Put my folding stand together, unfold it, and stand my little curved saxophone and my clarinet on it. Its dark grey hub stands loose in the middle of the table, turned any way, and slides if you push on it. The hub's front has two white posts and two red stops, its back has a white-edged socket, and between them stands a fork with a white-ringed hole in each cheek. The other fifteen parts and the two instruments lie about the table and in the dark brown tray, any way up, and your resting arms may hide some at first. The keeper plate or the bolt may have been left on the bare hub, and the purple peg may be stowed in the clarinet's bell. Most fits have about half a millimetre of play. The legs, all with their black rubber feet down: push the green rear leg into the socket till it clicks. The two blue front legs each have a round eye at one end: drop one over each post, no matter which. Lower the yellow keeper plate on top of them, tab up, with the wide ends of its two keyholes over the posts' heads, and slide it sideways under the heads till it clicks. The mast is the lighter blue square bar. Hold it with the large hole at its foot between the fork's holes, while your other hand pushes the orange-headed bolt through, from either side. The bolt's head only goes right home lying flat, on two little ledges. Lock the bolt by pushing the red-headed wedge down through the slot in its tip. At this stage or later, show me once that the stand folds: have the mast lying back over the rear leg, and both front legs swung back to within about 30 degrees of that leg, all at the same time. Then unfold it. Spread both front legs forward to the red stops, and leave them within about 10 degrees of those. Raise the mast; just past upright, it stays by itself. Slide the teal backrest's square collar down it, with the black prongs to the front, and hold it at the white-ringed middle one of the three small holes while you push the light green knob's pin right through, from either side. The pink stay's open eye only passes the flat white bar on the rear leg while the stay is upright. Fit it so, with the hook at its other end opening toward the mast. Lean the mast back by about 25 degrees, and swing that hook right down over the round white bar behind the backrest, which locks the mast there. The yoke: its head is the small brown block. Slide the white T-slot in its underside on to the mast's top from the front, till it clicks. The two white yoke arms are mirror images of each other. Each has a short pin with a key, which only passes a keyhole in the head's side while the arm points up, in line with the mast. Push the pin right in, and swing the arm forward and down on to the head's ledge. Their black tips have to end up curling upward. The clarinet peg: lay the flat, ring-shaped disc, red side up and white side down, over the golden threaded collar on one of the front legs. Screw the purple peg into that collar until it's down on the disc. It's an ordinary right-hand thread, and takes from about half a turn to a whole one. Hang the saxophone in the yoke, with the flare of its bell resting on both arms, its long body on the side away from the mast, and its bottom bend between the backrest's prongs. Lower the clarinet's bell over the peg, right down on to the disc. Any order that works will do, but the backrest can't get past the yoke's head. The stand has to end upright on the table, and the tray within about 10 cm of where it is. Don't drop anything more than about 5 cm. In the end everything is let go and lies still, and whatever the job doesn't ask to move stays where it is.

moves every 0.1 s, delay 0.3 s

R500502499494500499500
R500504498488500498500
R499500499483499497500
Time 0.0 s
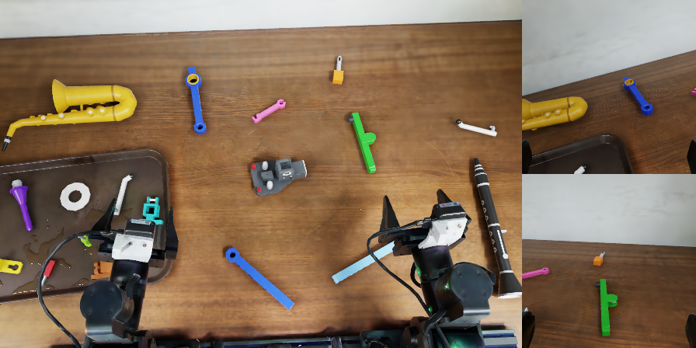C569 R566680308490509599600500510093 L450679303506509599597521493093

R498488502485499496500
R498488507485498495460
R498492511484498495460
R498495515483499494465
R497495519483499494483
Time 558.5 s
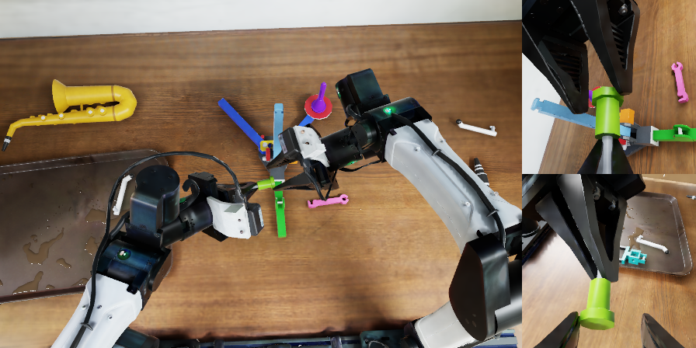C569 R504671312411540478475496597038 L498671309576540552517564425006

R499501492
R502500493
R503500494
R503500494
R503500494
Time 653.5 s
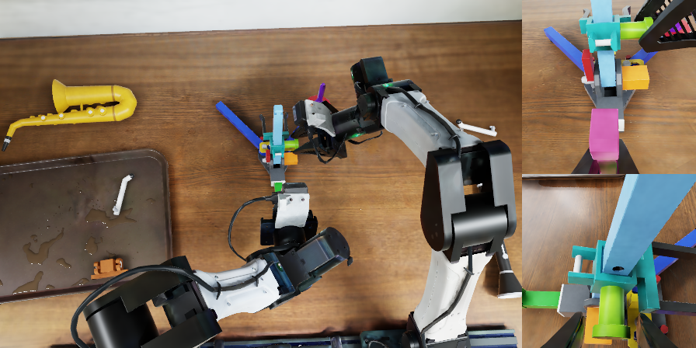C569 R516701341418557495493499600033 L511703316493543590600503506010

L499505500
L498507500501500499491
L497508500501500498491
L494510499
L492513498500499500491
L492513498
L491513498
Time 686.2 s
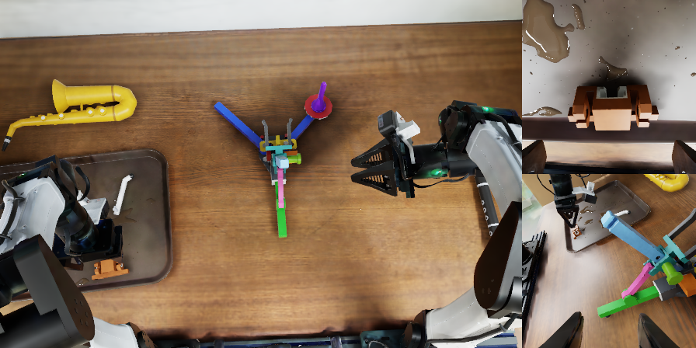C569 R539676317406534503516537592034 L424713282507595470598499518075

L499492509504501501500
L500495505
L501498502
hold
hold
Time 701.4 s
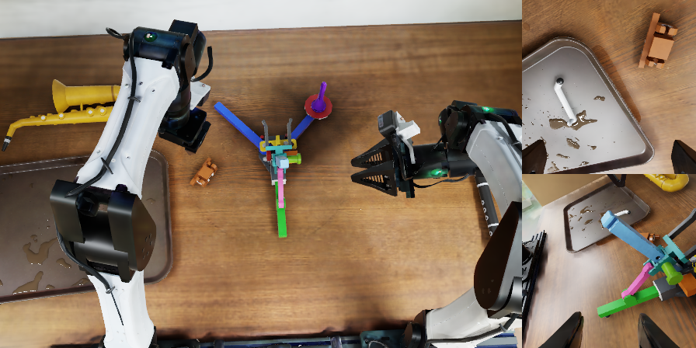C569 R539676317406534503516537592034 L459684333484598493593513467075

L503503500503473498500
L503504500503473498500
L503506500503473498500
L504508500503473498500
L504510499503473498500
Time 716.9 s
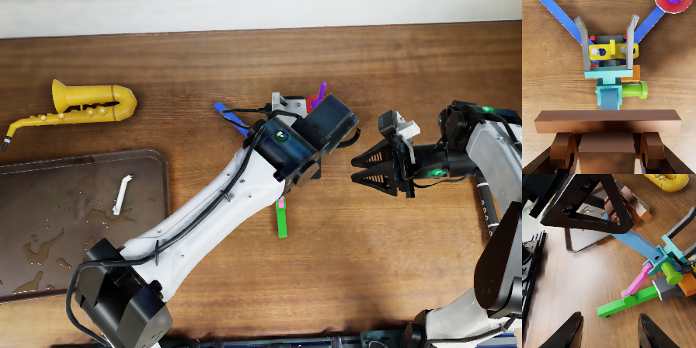C569 R539676317406534503516537592034 L510677325498590544600500506052

L502497497
L501498498
hold
hold
L499501502
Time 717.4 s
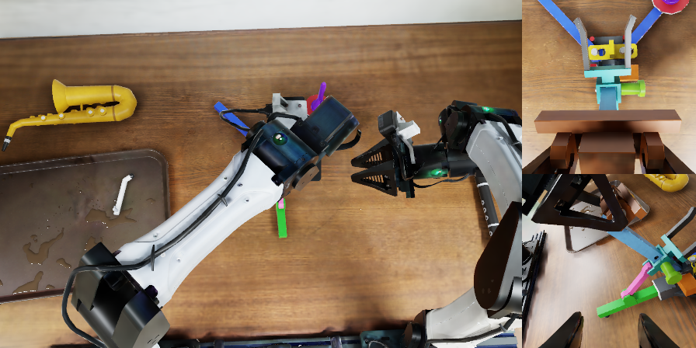C569 R539676317406534503516537592034 L510676324499589545600499504052

L498500503
L498501502
L498500502
L498500502
L499500502
hold
L500501499501499500490
L500502498502498501490
L499503496502497501490
L499503496503497501490
L499503497503496501490
L499502498504496501490
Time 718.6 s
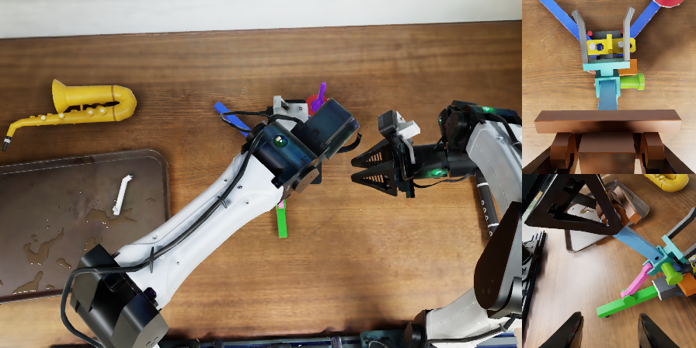C569 R539676317406534503516537592034 L511676322499590544600499503052

L500501500504496501490
L499501501504496501490
L499500503503497501490
L498499504503497501490
L498499504503497501490
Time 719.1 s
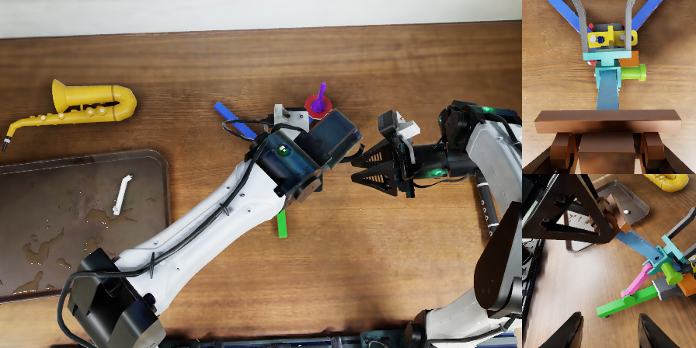C569 R539676317406534503516537592034 L511677320498590544600500504052

L499499504503497501490
L499499504503498501490
L499499503503498501490
L499500503
L499500502
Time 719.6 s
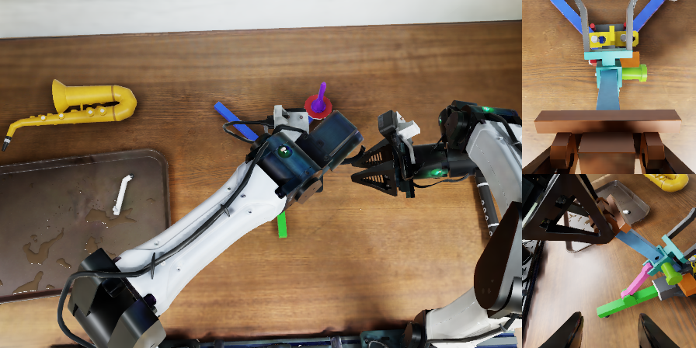C569 R539676317406534503516537592034 L511677320497589545600500506052

hold
hold
hold
hold
L500502499
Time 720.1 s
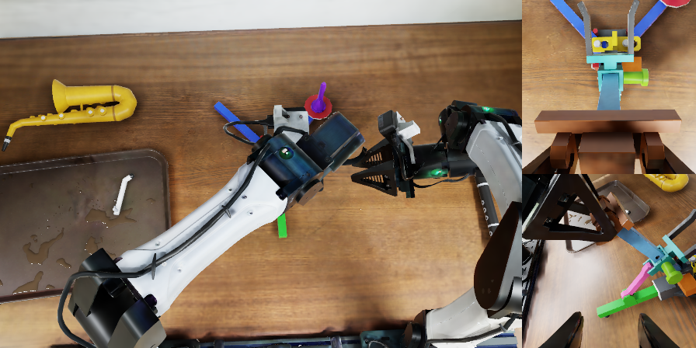C569 R539676317406534503516537592034 L511677320496588547600501507052

L500503497
L500504495
L499505495
L499504497
L499503497
L499503497
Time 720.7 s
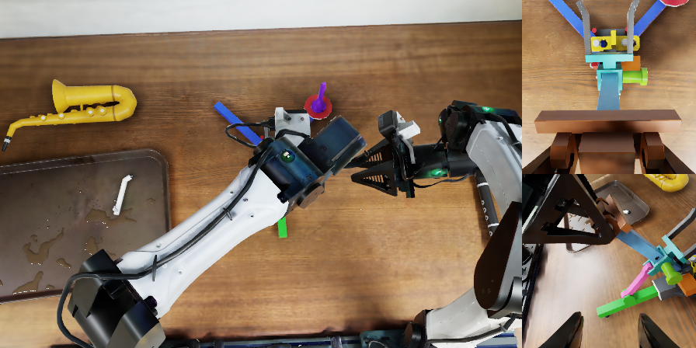C569 R539676317406534503516537592034 L511677320496588547600501507052

L499503497
L499503497
L500503498
L500503498
L500503498
L500503498
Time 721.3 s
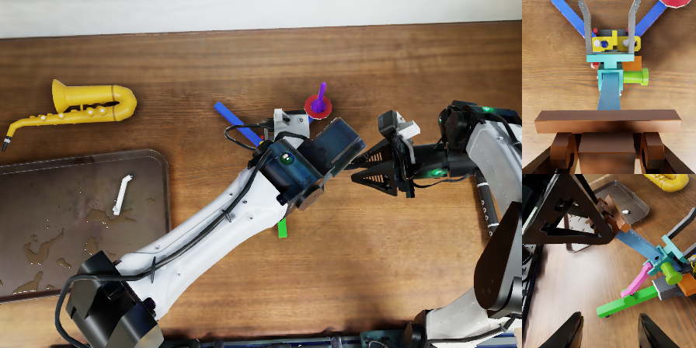C569 R539676317406534503516537592034 L511677319496588548600501508052

L500503498
L501503498
L501503498
L501503499
L501503499
L500502499
L500502499
L500502499
L501502499
L501502499
L500502499
L500502499
L500502499499501500515
L500502499499501500515
L501500500500501500511
L501492504
L500491505503499500500
L500491506503499500500
L500491506504499499500
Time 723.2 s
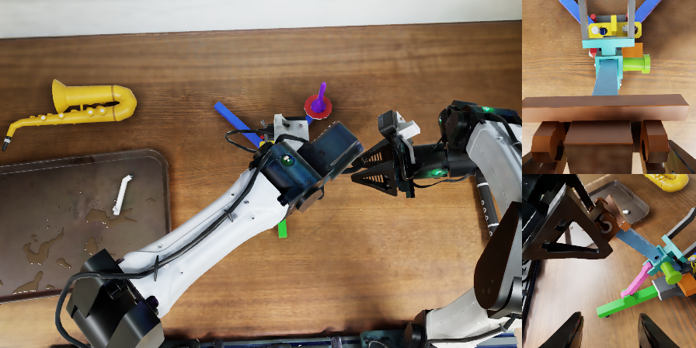C569 R539676317406534503516537592034 L511680317496590544600501506065

L501491506504500499500
L501491505503500499500
L502492504503500499500
L502494503
L500497501
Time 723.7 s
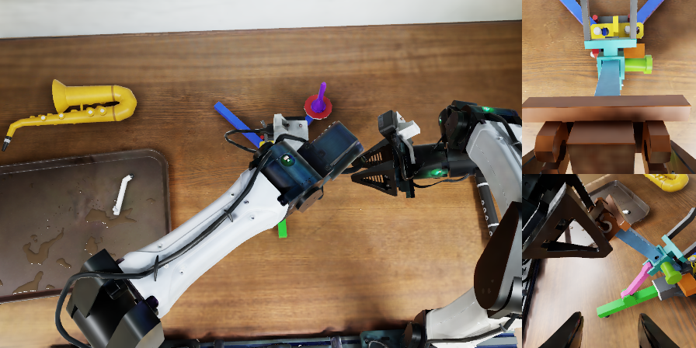C569 R539676317406534503516537592034 L511680318496590544600501507065

L500498501
L501498500
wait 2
L500489495
L500479489
L496469484
L494464481
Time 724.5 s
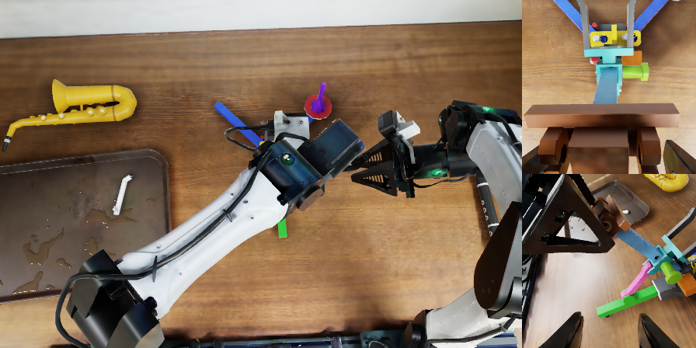C569 R539676317406534503516537592034 L511678319496589546600501507065

L481467484500499497468
L470475486499499497468
L464483487497500498485
L456496488494502500500
L454509487492504501500
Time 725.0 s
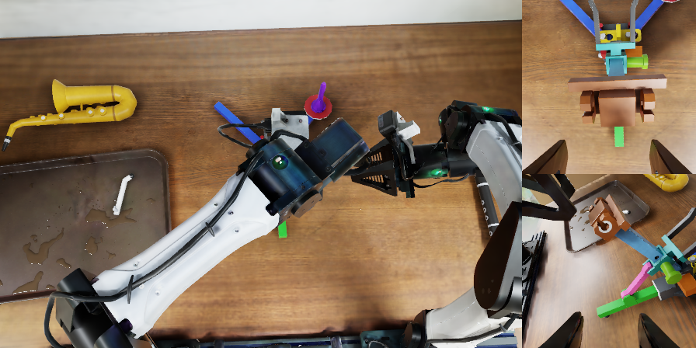C569 R539676317406534503516537592034 L508667313497588547600501505042

L456515486491505502500
L458518487491506501500
L459519489492506500500
L460521489491506500500
L462523489491507500500
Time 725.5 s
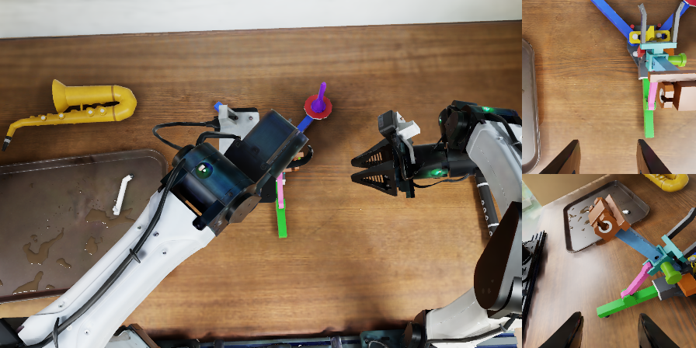C569 R539676317406534503516537592034 L491661311499589546600499505034

L463525490492508500500
L464526490492508499500
L465527490492508499500
L466529491492508499500
L468529491492508498500
